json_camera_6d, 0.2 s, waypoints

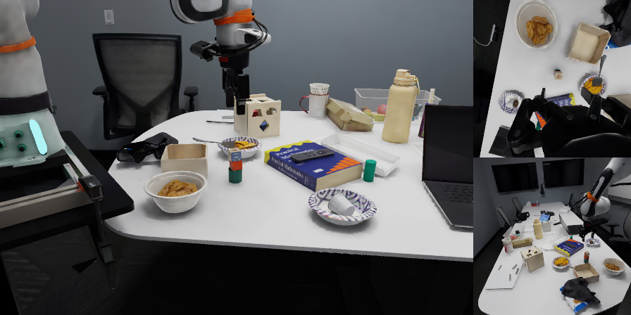R -4 -123 936, 1 93 37, -31 -35 89, 87. Camera 449, 0 -93 -38
{"arm": {"position": [-0.004, -0.123, 0.936], "rotation": [-0.951, 0.121, -0.284, -0.309, -0.348, 0.885], "gripper": 0.087}}

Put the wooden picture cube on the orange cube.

{"arm": {"position": [-0.011, -0.127, 0.935], "rotation": [-0.952, 0.116, -0.283, -0.306, -0.358, 0.882], "gripper": 0.087}}
